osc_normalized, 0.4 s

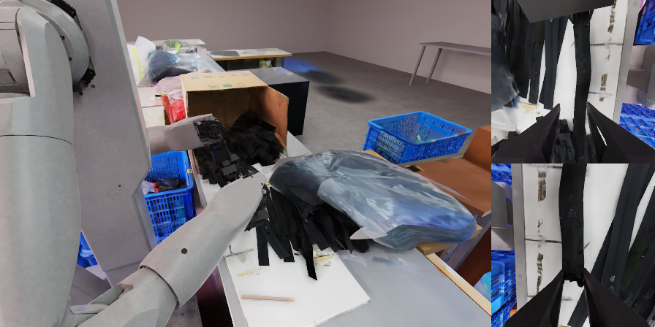R 373 -166 28, -1 29 -96, 100 4 0, 30. L 377 -3 84, 19 -26 -95, -98 1 -20, 43. Camera 174 -689 628, 30 79 -54, 94 -35 0

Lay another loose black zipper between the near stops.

[-0.021, -0.095, -0.030, -0.010, 0.005, -0.003, 1.00, -0.004, 0.000, -0.110, 0.000, 0.078, 0.002, 0.04]
